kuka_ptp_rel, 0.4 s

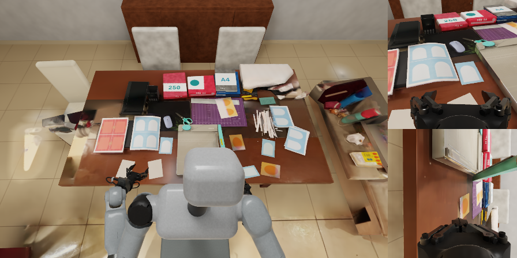R joints 47 -67 -139 120 -67 -1 16, 246 -313 93, 91 6 -41, 41 3 91, 2. L joints 116 -70 -72 -135 -23 34 33, 293 338 198, 78 -21 -59, -26 -97 1, 89. Camera -114 13 1398, 49 0 -87, 0 -100 0

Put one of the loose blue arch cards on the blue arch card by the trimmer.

R: PTP_REL {A1 0.04, A2 0.28, A3 0.33, A4 0.21, A5 0.36, A6 0.20, A7 -0.11}
R: GRIP(0.0)
L: GRIP(85.2)
